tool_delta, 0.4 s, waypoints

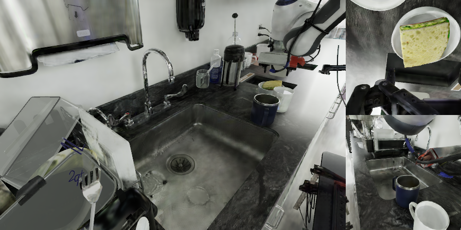R 470 321 845, 28 88 39, -82 1 57, 88. Camera 441, -2 53 84, 100 4 0

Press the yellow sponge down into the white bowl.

R498501501500499500498
